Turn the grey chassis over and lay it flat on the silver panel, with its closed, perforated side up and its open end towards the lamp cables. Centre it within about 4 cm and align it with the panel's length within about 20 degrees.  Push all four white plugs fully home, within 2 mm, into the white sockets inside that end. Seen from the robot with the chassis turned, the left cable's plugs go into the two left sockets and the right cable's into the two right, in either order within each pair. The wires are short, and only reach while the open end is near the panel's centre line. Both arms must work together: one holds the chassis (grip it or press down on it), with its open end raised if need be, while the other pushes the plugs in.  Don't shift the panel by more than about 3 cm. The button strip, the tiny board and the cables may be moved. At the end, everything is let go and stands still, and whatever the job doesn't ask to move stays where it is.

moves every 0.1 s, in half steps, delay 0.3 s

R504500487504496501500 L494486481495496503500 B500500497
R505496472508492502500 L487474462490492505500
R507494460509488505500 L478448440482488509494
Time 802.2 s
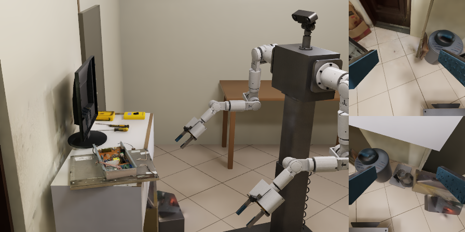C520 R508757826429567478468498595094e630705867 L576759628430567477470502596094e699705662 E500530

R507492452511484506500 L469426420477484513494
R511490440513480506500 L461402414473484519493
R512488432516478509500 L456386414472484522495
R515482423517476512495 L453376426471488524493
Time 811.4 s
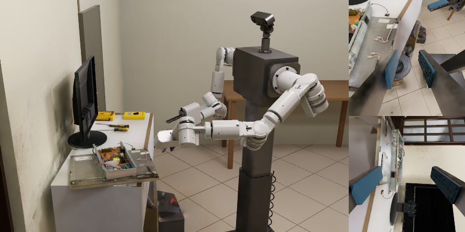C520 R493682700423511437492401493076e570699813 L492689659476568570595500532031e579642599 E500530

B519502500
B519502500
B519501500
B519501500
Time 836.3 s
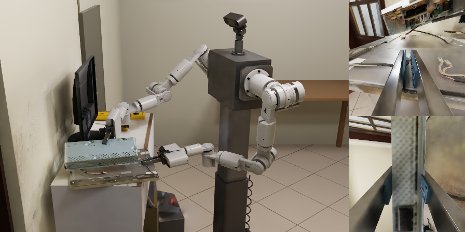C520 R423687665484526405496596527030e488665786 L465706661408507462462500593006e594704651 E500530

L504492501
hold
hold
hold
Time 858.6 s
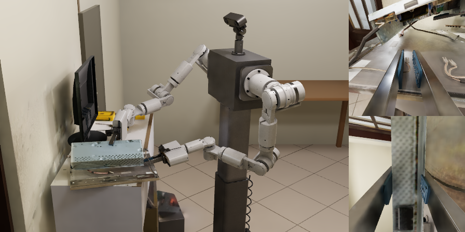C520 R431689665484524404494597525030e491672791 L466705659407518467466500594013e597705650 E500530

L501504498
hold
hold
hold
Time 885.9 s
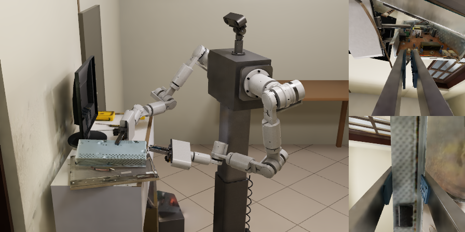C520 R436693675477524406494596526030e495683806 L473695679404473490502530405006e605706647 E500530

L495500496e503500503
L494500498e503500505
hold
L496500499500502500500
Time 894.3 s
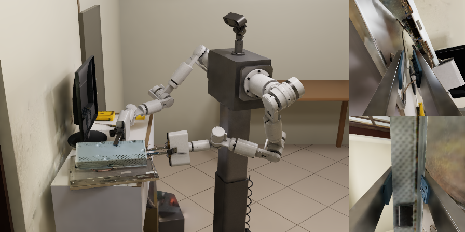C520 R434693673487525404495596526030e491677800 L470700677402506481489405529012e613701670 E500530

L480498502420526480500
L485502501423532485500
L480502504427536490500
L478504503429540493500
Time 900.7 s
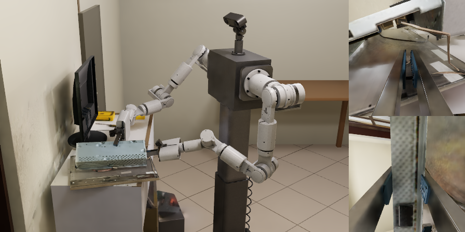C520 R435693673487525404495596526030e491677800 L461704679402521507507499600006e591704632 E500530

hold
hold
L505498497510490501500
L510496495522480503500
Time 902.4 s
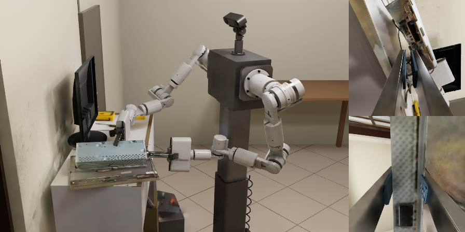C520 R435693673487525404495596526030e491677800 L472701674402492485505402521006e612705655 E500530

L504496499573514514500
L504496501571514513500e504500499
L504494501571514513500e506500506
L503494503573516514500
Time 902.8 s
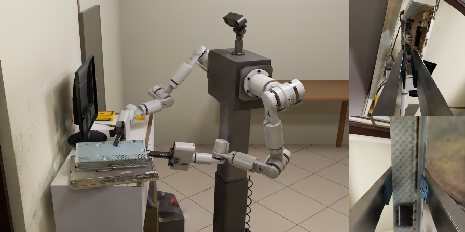C520 R435693673487525404495596526030e491677800 L474701674402484487520412457007e609706646 E500530

L501496503573516514500
R502500501 L501494504571518515500e496500494
R503502503 L500494506568522517500e497500495
R506504506502502501490 L498494506568526517500
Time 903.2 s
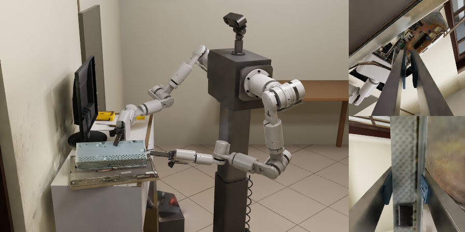C520 R435693673487525404495596526030e491677800 L474699675403480488520453414007e608706645 E500530

R510506508502504501490 L500492506569526515500
R508506507 L499494504549520510500e498500493
R504504506501502503490 L499496502531514508500e509500505
L501500503516508503500
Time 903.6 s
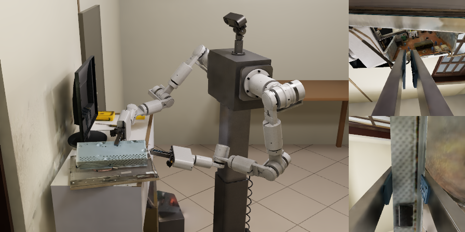C520 R435693673486526404495596527030e491678802 L474698676404474493505509401006e606707641 E500530

hold
hold
hold
hold
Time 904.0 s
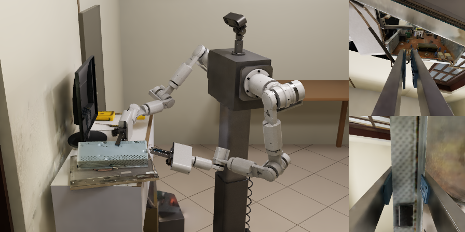C520 R436693674484526405494596527030e492680804 L474697677404471497494530405007e605707640 E500530

L499500497
L497500497
L495498496
L496498494e511500516
L496498494e512500521
L496500499
L496500499
L495498496
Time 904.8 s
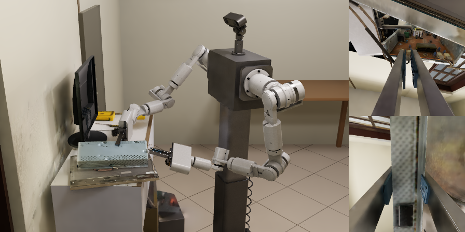C520 R436693674484526405494596527030e492680804 L473697676404471497494529404007e606707641 E500530

L493498496
L494500498
L494498498e503500511
L494498498e504500512
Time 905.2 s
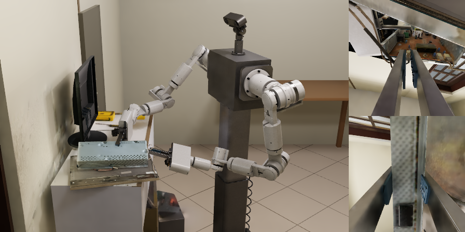C520 R436693674484526405494596527030e492680804 L473697676404471497494529404007e606706642 E500530

L494498498
L494498498
hold
L496500499
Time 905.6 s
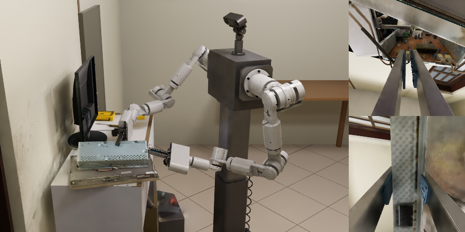C520 R436693674484526405494596527030e492680804 L471697675404471497494529404007e606706643 E500530

L496500499
hold
hold
hold
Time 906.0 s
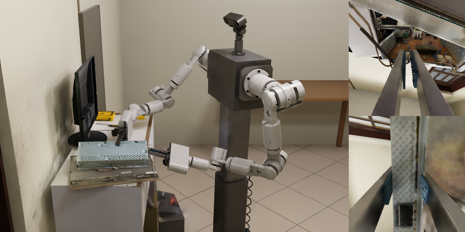C520 R436693674484526405494596527030e492680804 L471697675404471497494529404007e605706644 E500530

L500498500
L498496499
L496496499
L496496499
L496496499
L496498501
L494500500
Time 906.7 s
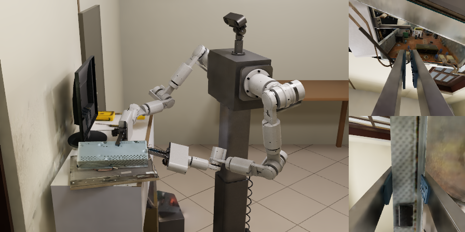C520 R436693674484526405494596527030e492680804 L470696675404471497494529404007e605706644 E500530

L494500498
hold
L498498499
hold
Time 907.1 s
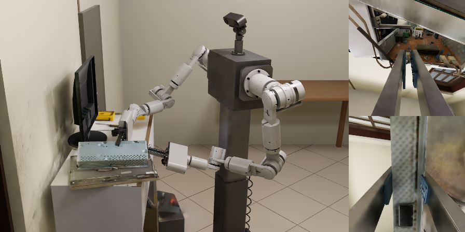C520 R436694675484526405494596527030e492680804 L469696675404471497494529404007e604706644 E500530

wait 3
L498500499
L496500499
L494500498
L494500500
L494500500
L496500499
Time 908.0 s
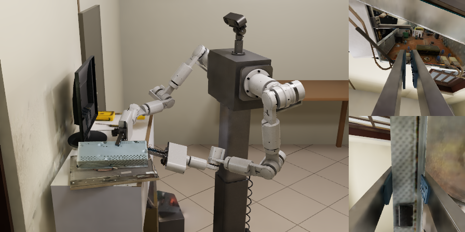C520 R436694675484526405494596527030e492680804 L468696675404471497494529404007e604706644 E500530

L496500499
hold
hold
hold
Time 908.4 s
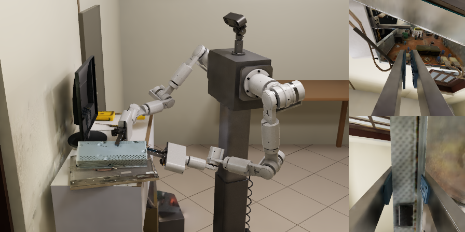C520 R436693675483526405494596527030e492680804 L467696675404471497494529404007e603706644 E500530

hold
L499500502500500500514
hold
L500500500500500500496
L499500502500500500493
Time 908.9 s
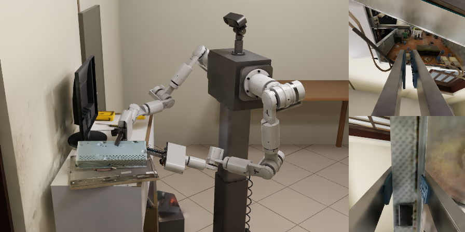C520 R435693675483526405494596527030e492680804 L467696675404471497495529404010e602706644 E500530

hold
hold
hold
hold
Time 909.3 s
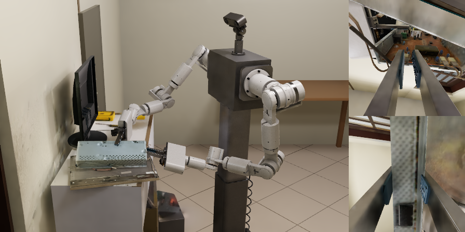C520 R435693675483526405494596527030e492680804 L467696675404471496495529405012e602706644 E500530

L502502501
L504504499
L504504501
L504506501
L504506501
L504506501
L502504501
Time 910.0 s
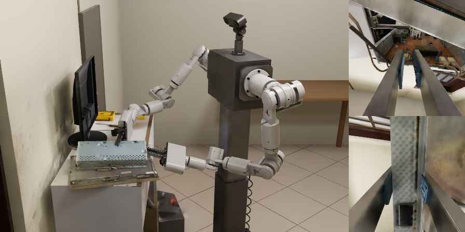C520 R436693675483526405494596527030e492680804 L467696675404471496495529405012e602706644 E500530

L502504501
L501506503
L502504501
hold
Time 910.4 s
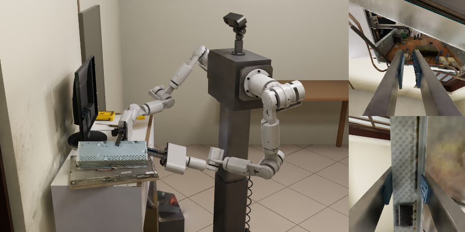C520 R436694675484526405494596527030e492680804 L467697675405470496495529405012e602706644 E500530

hold
hold
hold
hold
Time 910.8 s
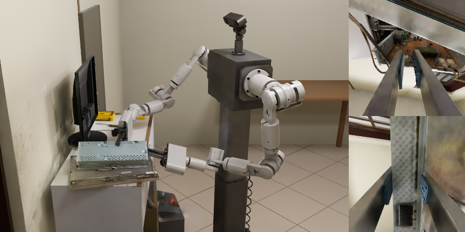C520 R436694675484526405494596527030e492680804 L468697675405470496495529404012e602706644 E500530

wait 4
L499502502
L499504502
L499504502
L499506502
hold
hold
hold
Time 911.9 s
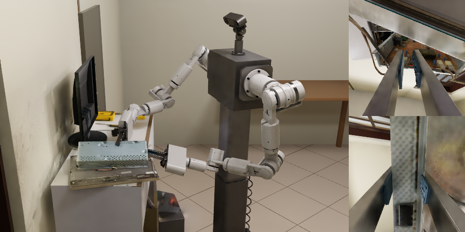C520 R436694675484526405494596527030e492680804 L468699675404471496495529405012e602706644 E500530

hold
L506502500
L512504502
L517504499
L522504499
L522506499501500498500
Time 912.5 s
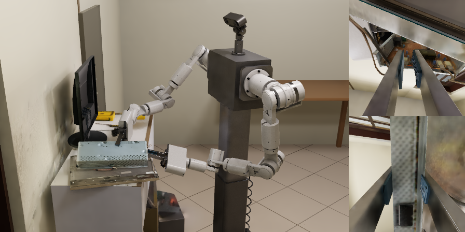C520 R436694675484526405494596527030e492680804 L468699675405471496495529405012e602706644 E500530

L513504500
L511502497501500498500
L513500494499500496500
L513502494
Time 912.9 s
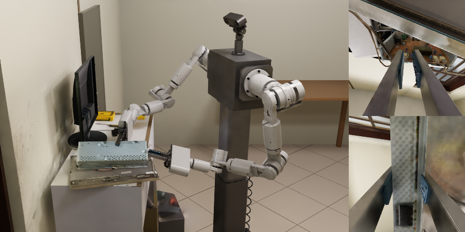C520 R436694675484526405494596527030e492680804 L472699675404471496495530405012e606706643 E500530

L512502496
L512502496501500496500e523500508
L507500498e518498510
L507502498501500498505
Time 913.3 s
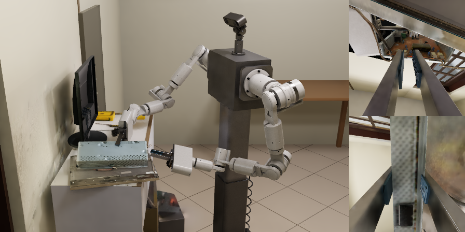C520 R436694675484526405494596527030e492680804 L475699674404473496496530405012e610706643 E500530

L506498496500500500505
L506498496
L508500496
L508500496
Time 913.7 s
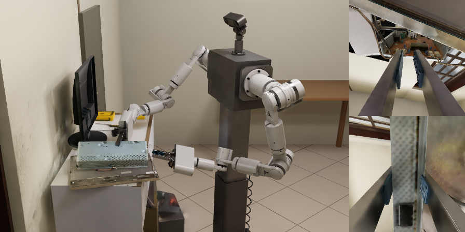C520 R436694674484526405494596527030e492680804 L477699673403474496496531405016e613706644 E500530

L505498497
L503498497
L506500496499500497500
L506500496e515498505
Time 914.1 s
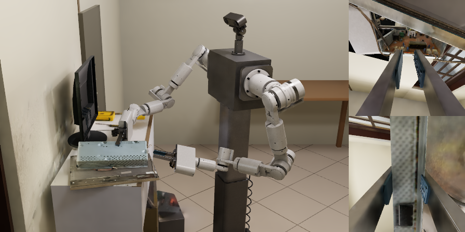C520 R436694674484526405494596527030e492680804 L478699672403474496496531405017e615706643 E500530

L505500497
L503498499
L503498497
L506498496
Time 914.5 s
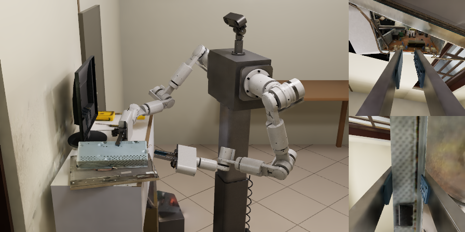C520 R436694674484526405494596527030e492680804 L479699672403475496496530405017e617706643 E500530

L505498497
L503500497
hold
hold
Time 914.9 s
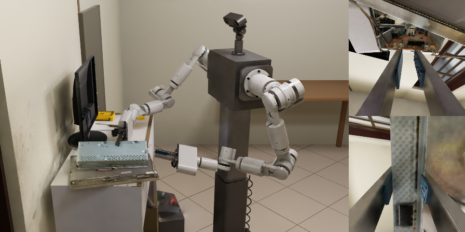C520 R436694674484526405494596527030e492680804 L480698671403475496496530405017e618706643 E500530

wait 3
R502500494500496500490
R503500491502494501490
R505498485503490499490
R505496478503484499490
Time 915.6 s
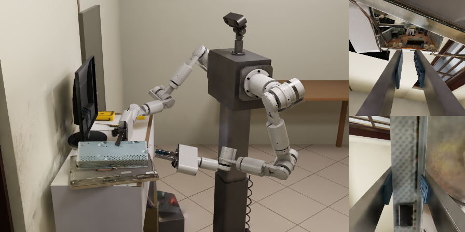C520 R436694674484526405494596527030e492679803 L480698671403475496496530405017e618706643 E500530

R506494475503482499490
R508496475503484499490
R506492481501488498490
R504494487500492500490
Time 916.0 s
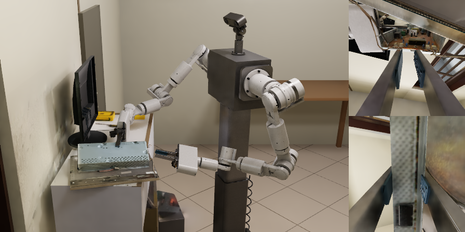C520 R437694671493528404491595529030e489674798 L480698671403475496496530405017e618706643 E500530

R504502495509496499514
R503508503519498500512
R502516507518500502518
R502524507516500501508
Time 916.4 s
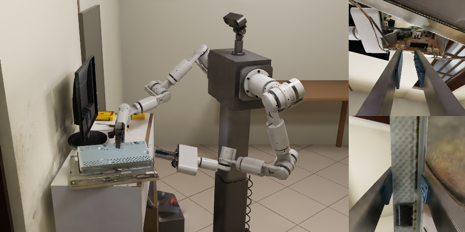C520 R438693668501530405490595530031e487667792 L480698671403475496496530405017e618706643 E500530

R501522511516500501509
R500516513515500501506
R501512509508498501500
R501506511506500500500
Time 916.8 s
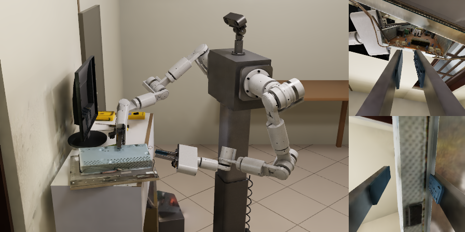C520 R439696669501542409490590542052e484663792 L480698671403475496496530405017e618706643 E500530

R501506515508500501500
R501506517508500501500
R499504510
R499504508
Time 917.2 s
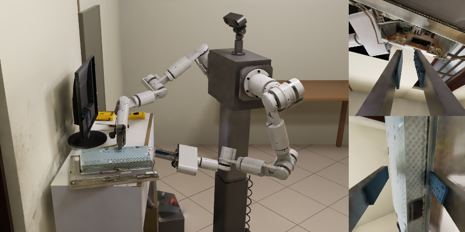C520 R439698671502548412490588547056e482661793 L480698671403475496496530405017e618706643 E500530

R501504511
R500504513
R499504510
R499502508
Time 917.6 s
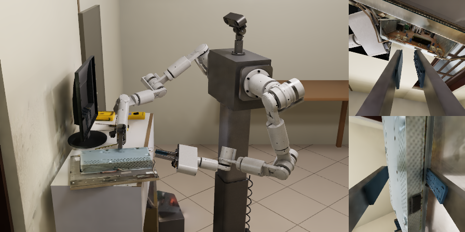C520 R439699673501551414489586550056e481661795 L480698671403475496496530405017e618706643 E500530

R499502508
R500502506
R502502507
R501504509
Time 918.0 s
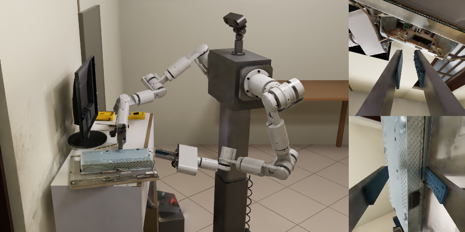C520 R439699675501551414489586550056e481662797 L480698671403475496496530405017e618706643 E500530

R499504508
R500504506
R500502506
R500502506
